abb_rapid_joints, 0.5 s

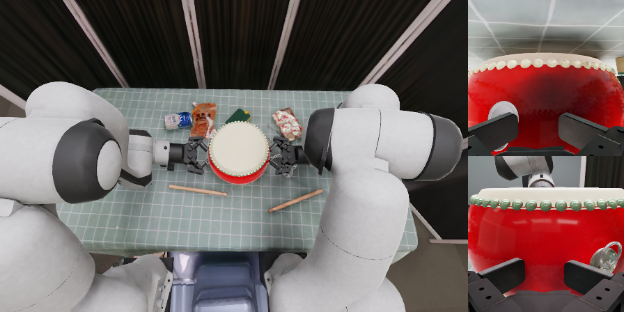R joints 1 43 -26 -126 76 74 144, 420 -184 85, 2 100 -7, 100 -2 0, 42. L joints -14 28 14 -139 -91 102 -59, 423 37 76, 5 -95 -31, 100 5 1, 43. Camera 120 -47 847, 36 -1 -93, -1 -100 1
T_ROB_R: MoveAbsJ [1.0,42.8,-25.5,-126.3,76.2,73.7,143.8], vmax, fine, tool0;
T_ROB_R: g_MoveTo 42.4;
T_ROB_L: MoveAbsJ [-14.0,27.7,13.7,-138.9,-91.3,102.3,-59.3], vmax, fine, tool0;
T_ROB_L: g_MoveTo 42.8;

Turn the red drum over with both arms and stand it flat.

T_ROB_R: MoveAbsJ [3.3,44.3,-23.2,-125.8,75.6,74.3,142.7], vmax, fine, tool0;
T_ROB_R: g_MoveTo 42.6;
T_ROB_L: MoveAbsJ [-16.3,28.2,11.1,-138.7,-92.4,103.2,-59.8], vmax, fine, tool0;
T_ROB_L: g_MoveTo 42.9;
